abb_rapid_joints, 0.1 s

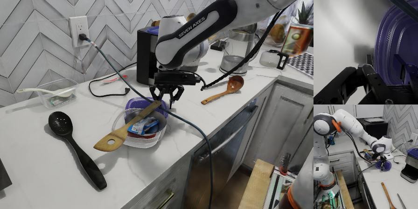R joints -8 5 -3 -127 0 133 38, 529 -108 15, 0 -1 -100, 77 64 0, 37. Camera 159 509 468, 47 -70 -53, -81 -58 6
MoveAbsJ [-7.9,4.9,-3.4,-126.9,0.1,133.2,38.2], vmax, fine, tool0;
g_MoveTo 37.3;

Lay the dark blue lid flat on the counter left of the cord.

MoveAbsJ [-7.9,4.2,-3.4,-127.5,0.1,133.1,38.0], vmax, fine, tool0;
g_MoveTo 38.2;
